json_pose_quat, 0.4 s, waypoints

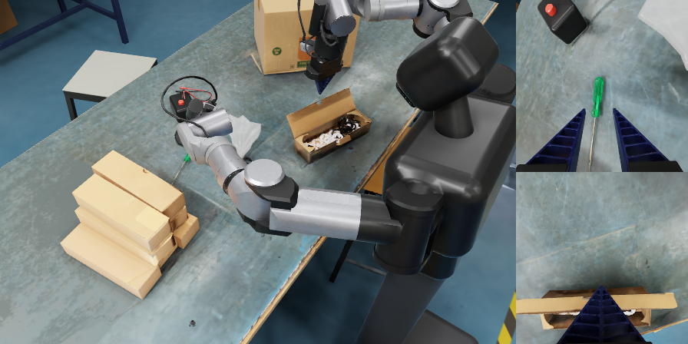R 442 -238 126, 17 -6 -98, -35 -94 -1, 0. L 644 141 60, 52 -36 -77, -83 -41 -37, 40. Camera -51 758 984, 39 -53 -75, -80 -59 0
{"right": {"position": [0.442, -0.238, 0.126], "rotation": [0.013, 0.980, -0.179, 0.088], "gripper": 0.000}, "left": {"position": [0.644, 0.141, 0.060], "rotation": [0.003, -0.768, 0.545, -0.338], "gripper": 0.040}}

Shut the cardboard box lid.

{"right": {"position": [0.440, -0.231, 0.096], "rotation": [0.014, 0.980, -0.179, 0.086]}, "left": {"rotation": [0.003, -0.768, 0.544, -0.338]}}
